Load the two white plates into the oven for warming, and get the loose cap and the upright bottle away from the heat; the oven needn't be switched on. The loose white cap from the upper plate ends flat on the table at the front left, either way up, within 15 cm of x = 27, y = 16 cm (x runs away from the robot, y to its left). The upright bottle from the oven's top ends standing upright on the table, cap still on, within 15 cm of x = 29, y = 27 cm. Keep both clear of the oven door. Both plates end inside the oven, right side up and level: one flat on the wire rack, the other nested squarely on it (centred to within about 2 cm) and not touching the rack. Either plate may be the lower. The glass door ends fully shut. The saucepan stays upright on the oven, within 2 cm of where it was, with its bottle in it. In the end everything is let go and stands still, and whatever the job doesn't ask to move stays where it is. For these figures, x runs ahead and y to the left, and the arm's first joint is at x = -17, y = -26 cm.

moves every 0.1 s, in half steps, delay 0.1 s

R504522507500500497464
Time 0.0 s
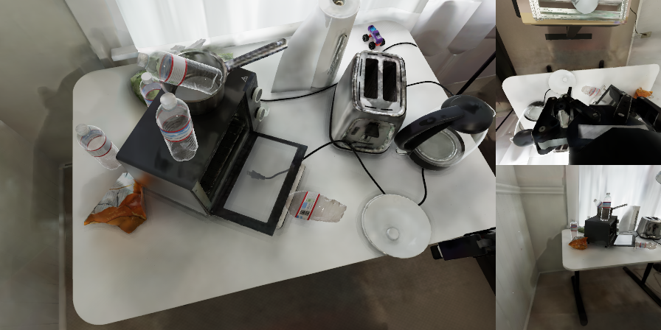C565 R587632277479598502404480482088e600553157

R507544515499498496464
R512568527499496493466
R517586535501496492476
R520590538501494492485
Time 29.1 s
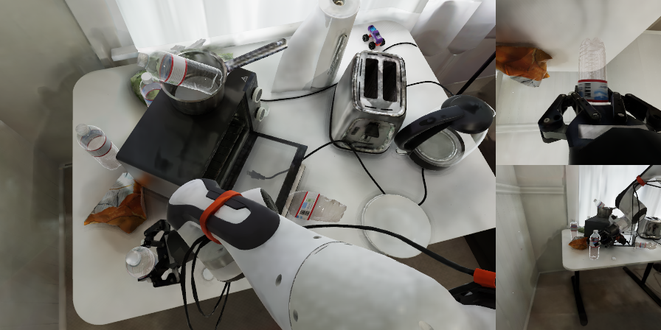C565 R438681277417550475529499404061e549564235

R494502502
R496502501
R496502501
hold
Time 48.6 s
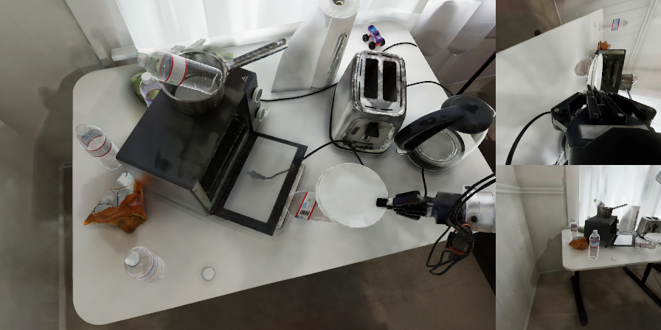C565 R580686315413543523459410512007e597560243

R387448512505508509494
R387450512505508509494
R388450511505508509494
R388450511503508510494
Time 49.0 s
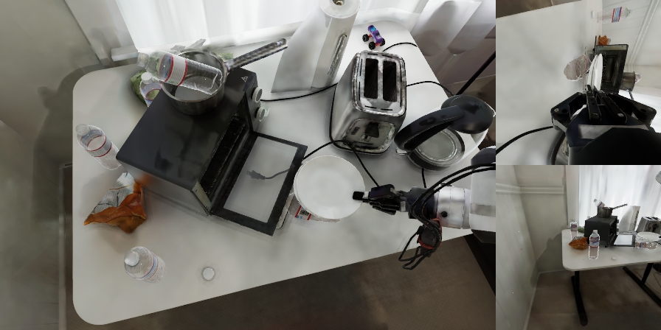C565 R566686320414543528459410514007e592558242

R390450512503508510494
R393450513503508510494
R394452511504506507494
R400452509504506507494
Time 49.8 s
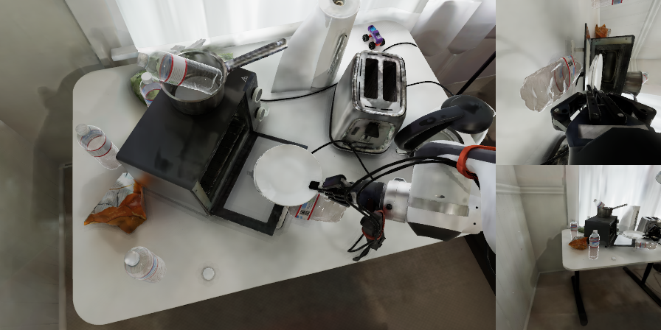C565 R540686326416543534461410517007e584557241

R460452502505502509494
R459452504505502509494
R457452502506500508494
R457452502505500506494
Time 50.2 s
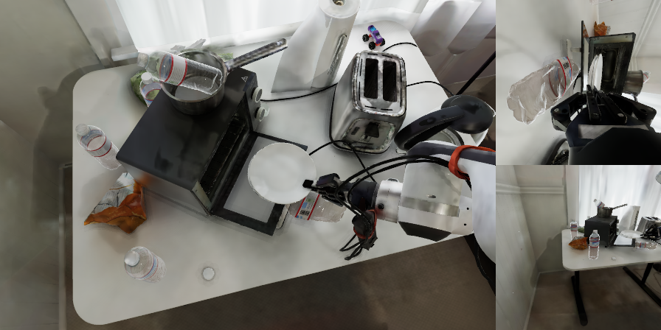C565 R537686327417542536462409519007e582557241

R460452502505500506494
R461452504506500508494
R463452503506498508494
R467452502506498508494
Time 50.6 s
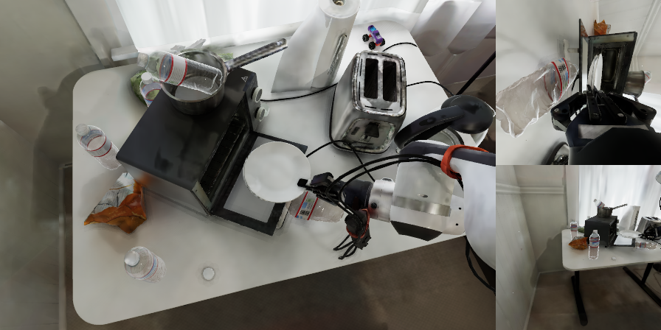C565 R534685328418543537462410519007e581557241

R474454501506498508494
R479454500506498508494
R480456498505498509494
R480456498506498508494
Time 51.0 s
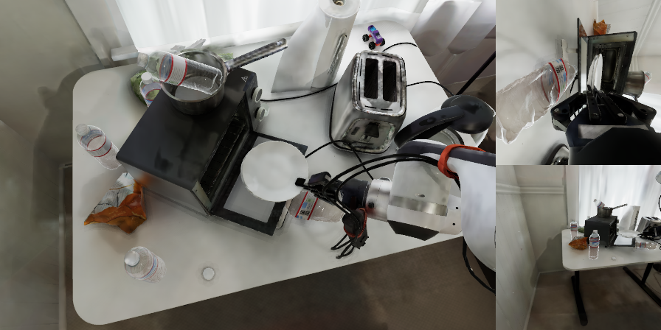C565 R533685328418543537462410519007e581557240

R480456498506498508494
R482458497505498506494
R488466495504498507494
R495478494
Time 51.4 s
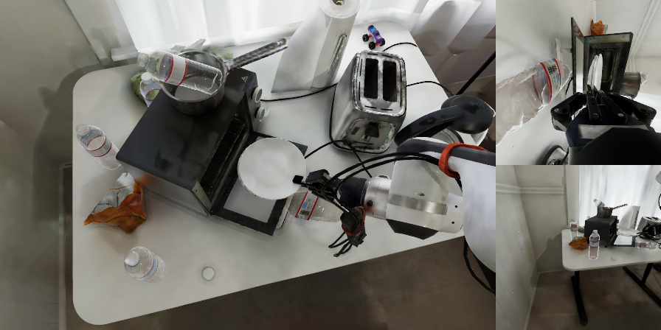C565 R531682329417541538463409517007e581556239

R501490492
R504500492
R503502495
R500502497
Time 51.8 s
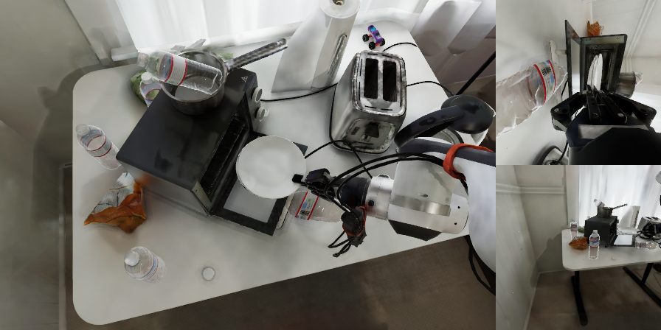C565 R530679328416539538465408516007e581555238

R500502500
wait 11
R478502511
R456504522
R431504533
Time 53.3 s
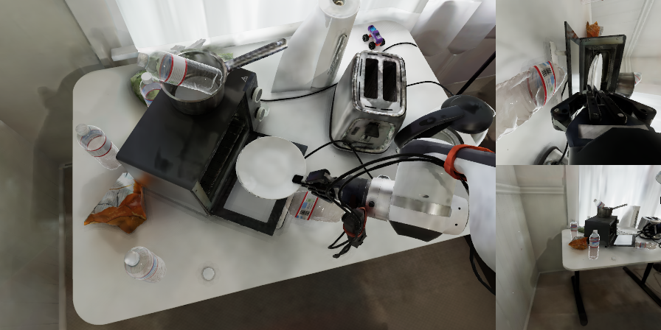C565 R529679328415538537465408516007e581555238

R414508544
R432514537498504494494
R430518541498504494494
R427518544496506495494
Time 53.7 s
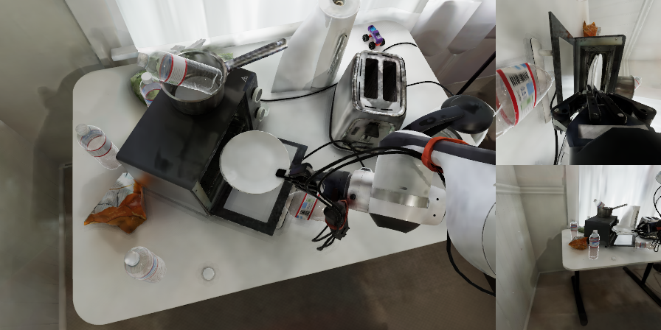C565 R519678332414537536466407514007e578557240

R444516539496506495494
R437516540496506495494
R430516544496506495494
R443516538495508497494
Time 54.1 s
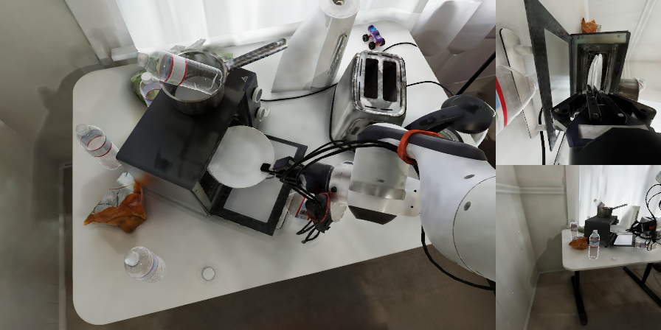C565 R509678336414537536466407513007e575559243

R434516540495508497494
R427518544493506495494
R442516536495506494494
R434516540496506495494
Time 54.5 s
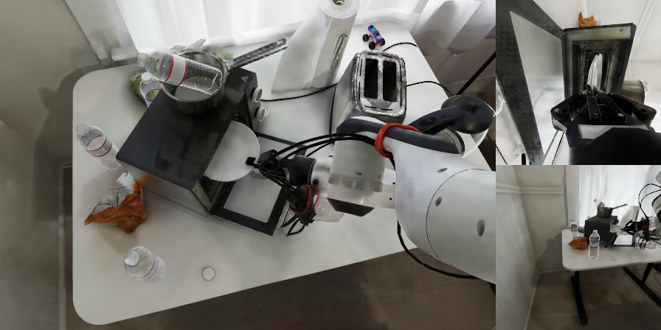C565 R500678341414537536466407513007e571562245

R434516540496508495494
R440518538496508495494
R443520535496508495494
R451520531496506495494
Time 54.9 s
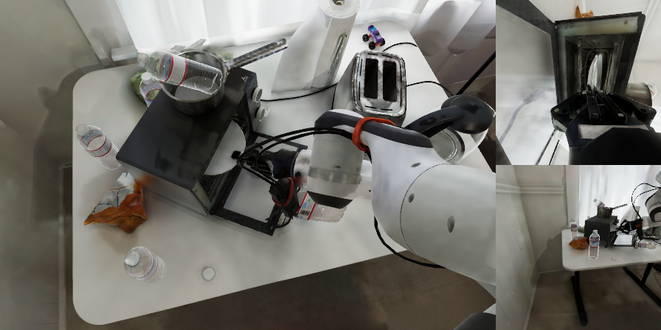C565 R491678345414537536465407513007e568565248

R462520527496506495494
R468522524495508497494
R471522522495508497494
R474522519496508495494
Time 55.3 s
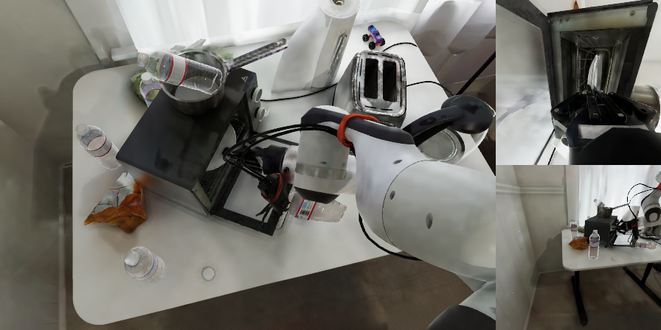C565 R486679348414537536465407513007e565568250

R480520514496506495494
R480518514496506495494
R480518514496506495494
R478520514496506495494
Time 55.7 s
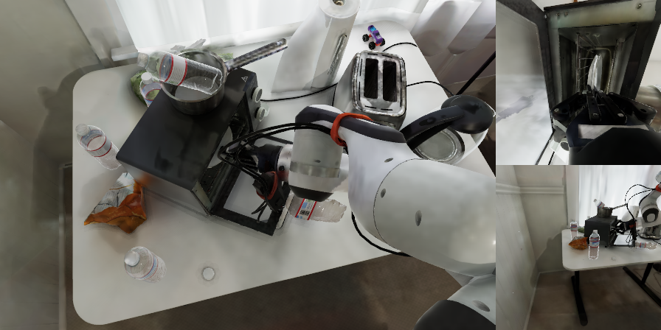C565 R484680349414537536465407513007e564570251

R478520514496506495494
R482518510496508495494
R487518509495508497494
R491516505495508497494
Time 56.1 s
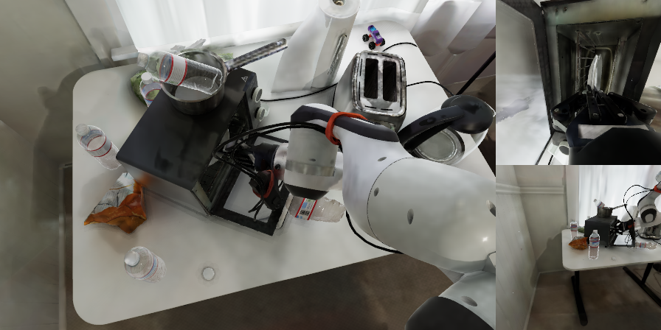C565 R482681350414537536465407513007e563571252

R494514505496506495494
R494512505496506495494
R494512505496506495494
R493510504496506495494
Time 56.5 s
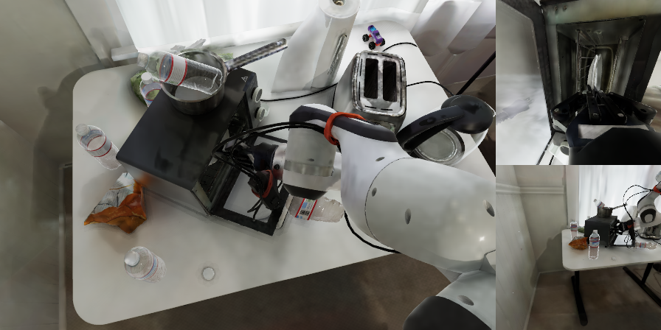C565 R481681351415538537465407514007e562571252

R494508502
R498506501
hold
R507502502
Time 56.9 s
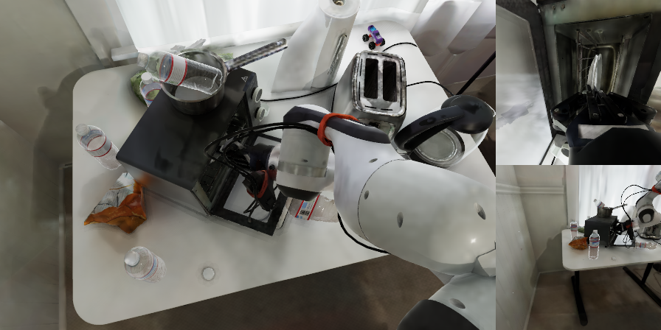C565 R480682351416539538464408516007e561572252

R507502502
R506502500
R503502500
hold
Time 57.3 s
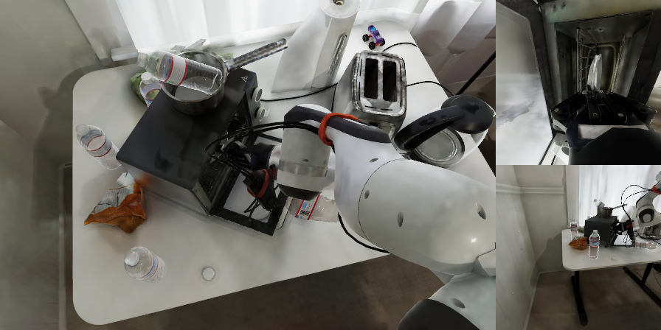C565 R480682351416539538464408516007e561572252

hold
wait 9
R500502497500498500516
R500502497500498500516
R500502497500498500516
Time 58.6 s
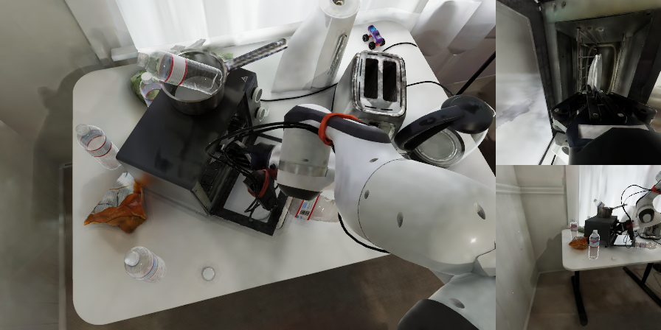C565 R481682351416540538464408516011e561572252

R500500497500498500506
R502504496
R502504496
R502504496
R502502496
R502502496
R502502496
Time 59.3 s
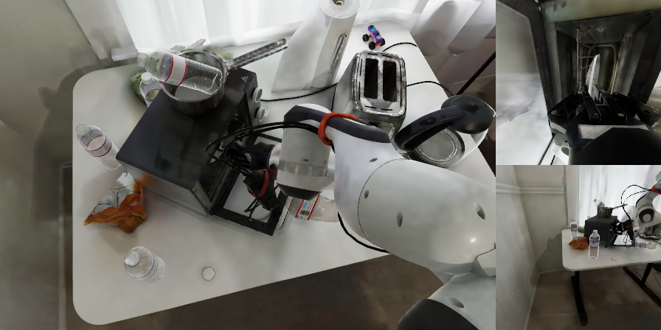C565 R480682351416540538464408516022e561572252

hold
R519494489
R538486480
R562480468
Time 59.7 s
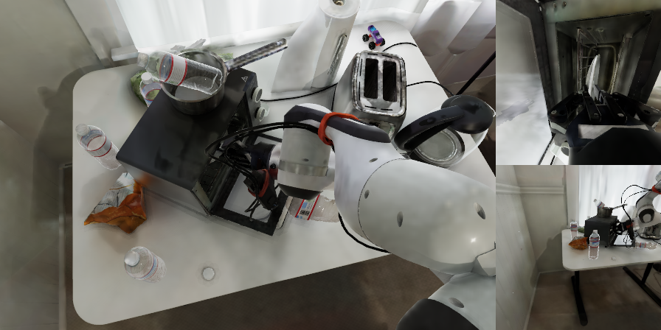C565 R481682351416540537464408516022e562571251

R583474458
R596472450
R598468446
R595466442
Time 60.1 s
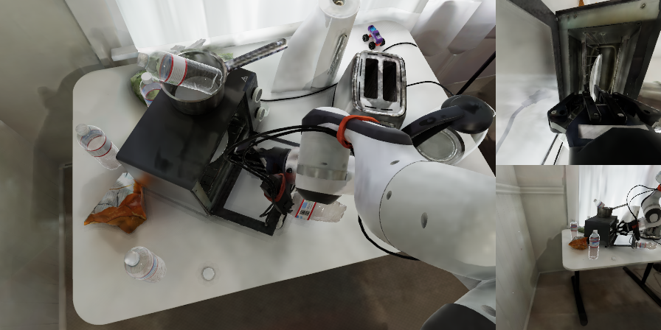C565 R492682347417541537463409518022e565568249

R572466452
R571468450509492498540
R572470449513484491540
R568470453514480488540
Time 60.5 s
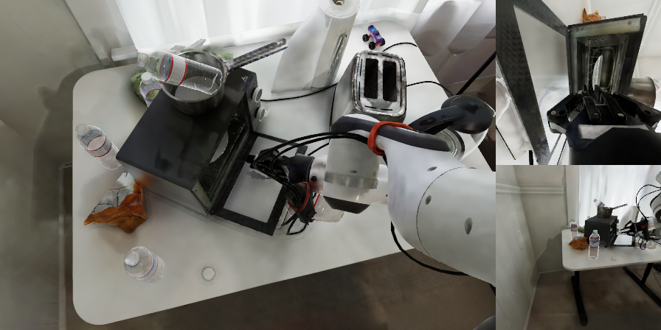C565 R504682341417542535462409518028e570562245

R563470457517474483540
R556470461520466478540
R544472465523462475537
R538474470522458473528
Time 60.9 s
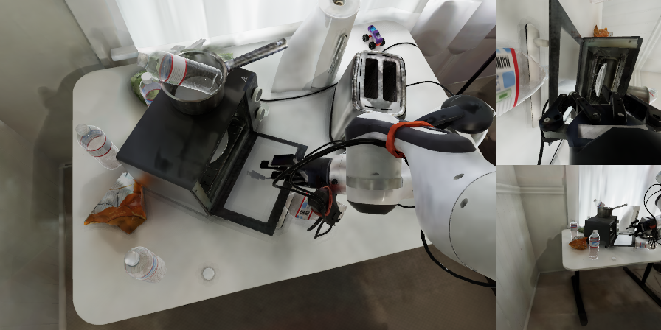C565 R513681335417550525450414507064e574559242

R530478474522458473520
R527480480524458472511
R524480485524458472500
R522480489524458472500
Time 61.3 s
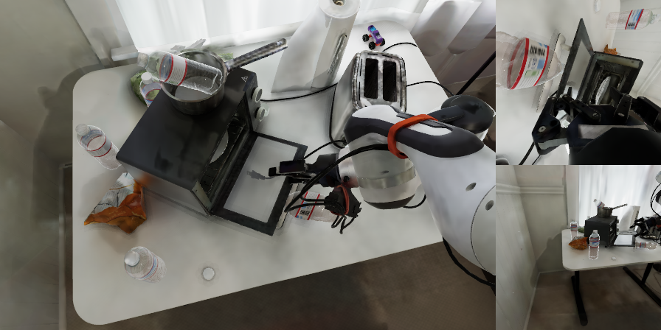C565 R519681330421561511438422488088e575557239

R520482493525458471500
R520482496525458471500
R520484496525458471500
R520484499525458471500
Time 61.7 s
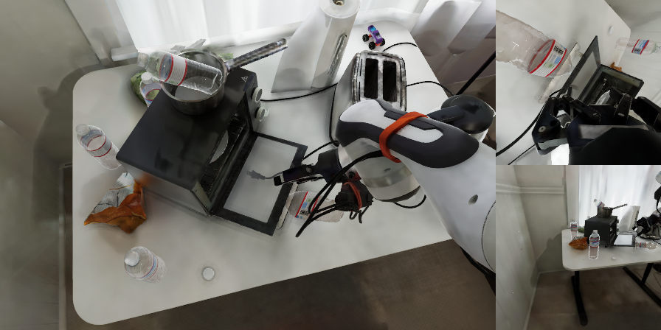C565 R523681326430572500432434468088e576555237

R521484500525458471500
R521484500525458471500
R521484500525458471500
R521484500525458471500
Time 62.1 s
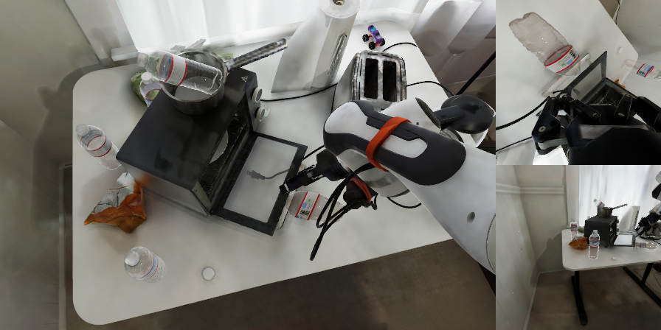C565 R527681324444582492432448448088e575554235

R520484502525456471500
R520482502526456472500
R518482500526456472500
R518482500525456474500
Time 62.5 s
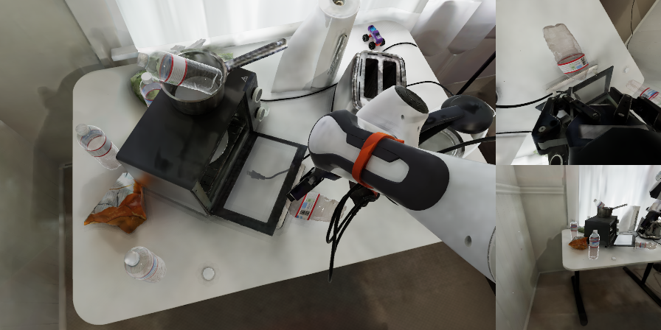C565 R532681322461591488439464429088e574553233

R519482494525456474500
R519484492525456474500
R519484489523458475500
R517484489520460478500
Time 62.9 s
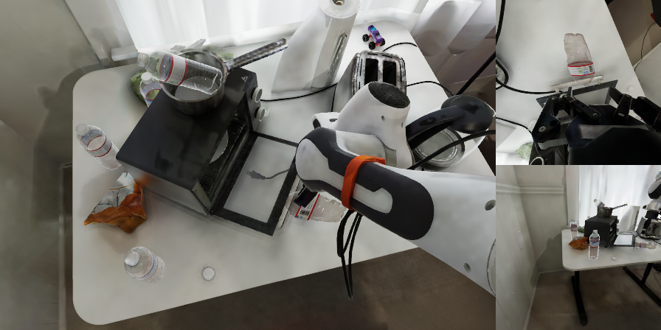C565 R536681321479597489452480415088e573552231

R512482492517470483500
R509482495517472486500
R509482495517474486500
R506484495518474487500
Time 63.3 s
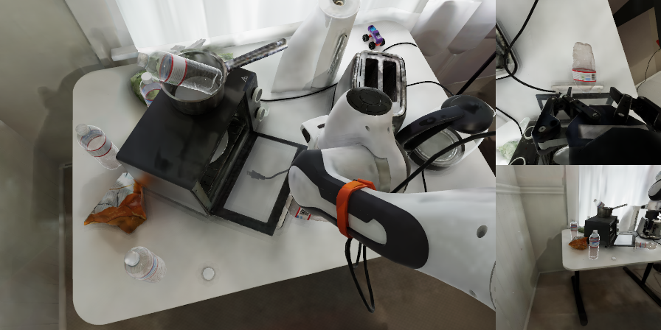C565 R539681319492599492466490407088e573551228

R503484495515478490500
R500484494513480491500
R497482497512486495500
R493482501510492499500
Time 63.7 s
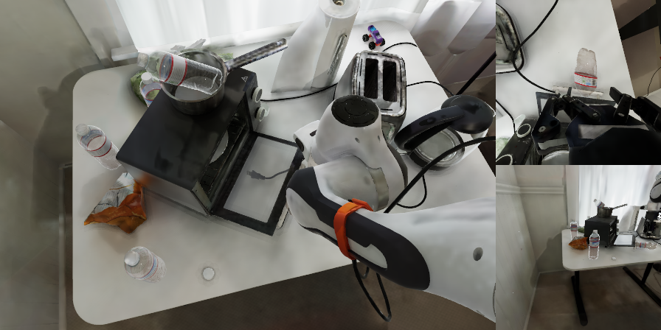C565 R542681318501600496476497403088e573550226

R490482503508496504500
R491484505507498505500
R491484505507498505500
R490486506507498505500
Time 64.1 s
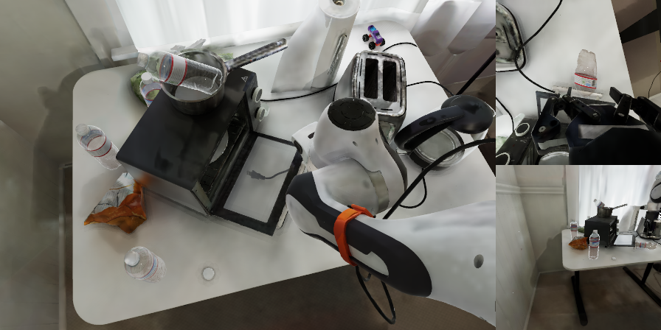C565 R542681317503600497478498402088e574550225

R490486503505498506500
R493490501
R496494498
hold
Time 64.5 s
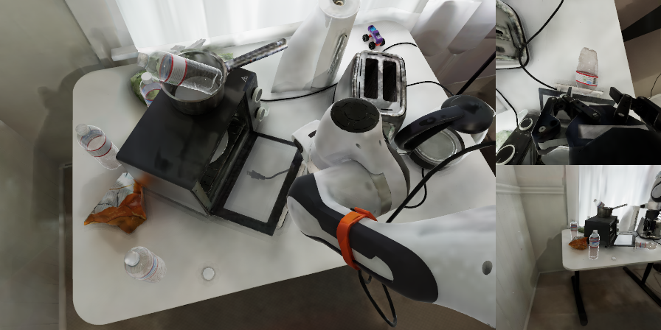C565 R541679318501600500478500402088e574549224

hold
R497504500
R497504500
hold
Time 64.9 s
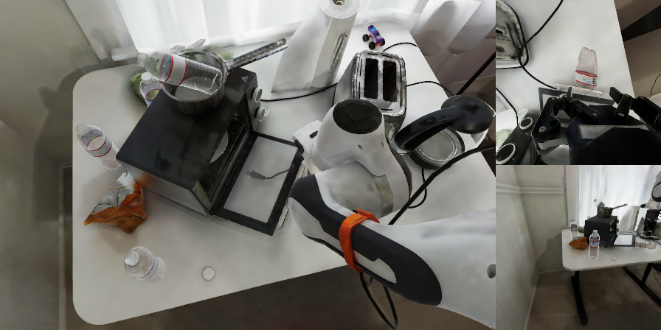C565 R541679318500600500478500402088e575549224

hold
hold
hold
hold
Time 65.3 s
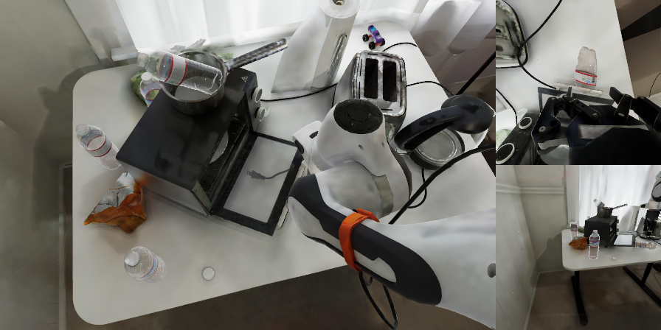C565 R541679318500600500479500402088e575549224

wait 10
R517514499500502500500
R532532494500506500500
R551552486500508500500
R563566478500510500500
R552552477500506500500
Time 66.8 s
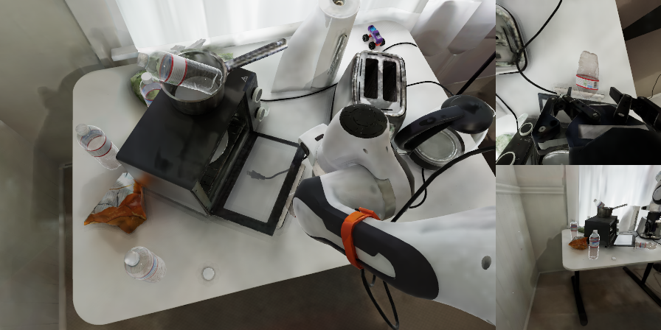C565 R545683318500600500476500403088e575549225

R544554478500506500500
R536556480
R524544485
R515548487
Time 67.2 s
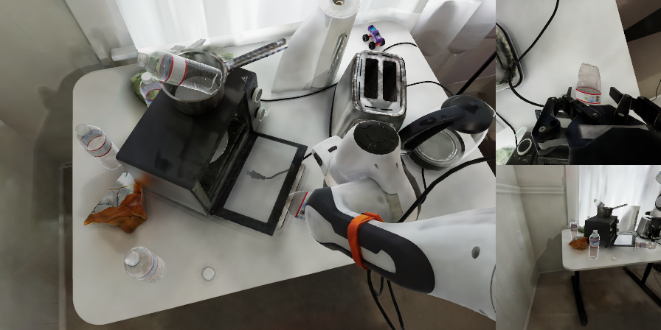C565 R552692315500600500473500404088e574551228

R508546491
R504542492500502500500
R502540493
R499536493
